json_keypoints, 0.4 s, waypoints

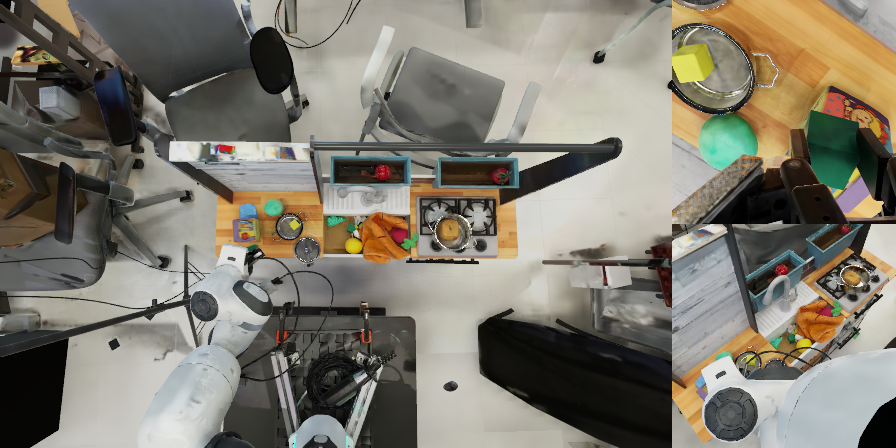R 528 247 275, 34 -5 -94, -54 81 -23, 32. Camera 528 -16 1308, 10 0 -99, 4 -100 0
{"arm": {"points": [487.2, 253.0, 387.7, 542.1, 226.2, 281.1, 514.0, 268.7, 268.9]}}

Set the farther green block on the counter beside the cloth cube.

{"arm": {"points": [492.2, 350.9, 384.3, 541.7, 342.6, 274.9, 529.7, 358.3, 270.2]}}
